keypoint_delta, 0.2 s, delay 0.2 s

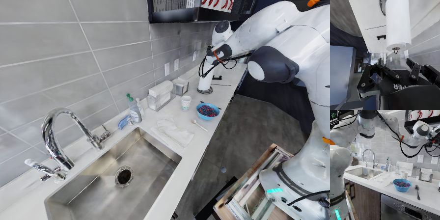R 429 207 956, 36 55 75, -90 -1 44, 88. Camera 596, -2 65 76, 100 3 0

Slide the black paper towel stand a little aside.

R489491505503495503503497502
